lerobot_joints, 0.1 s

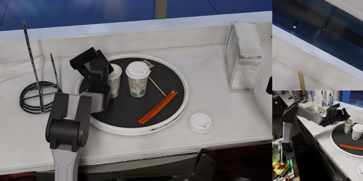R joints -11 118 78 38 -25 -27, 605 -62 159, 97 25 -2, 23 -87 44, 52. Camera -435 -180 965, 74 -2 -67, -2 -100 0
{"j1.pos": -10.9, "j2.pos": 117.9, "j3.pos": 78.2, "j4.pos": 38.3, "j5.pos": -25.2, "j6.pos": -26.9, "grip.pos": 71}

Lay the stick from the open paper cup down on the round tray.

{"j1.pos": -10.9, "j2.pos": 118.1, "j3.pos": 78.3, "j4.pos": 38.5, "j5.pos": -25.1, "j6.pos": -26.6, "grip.pos": 70}
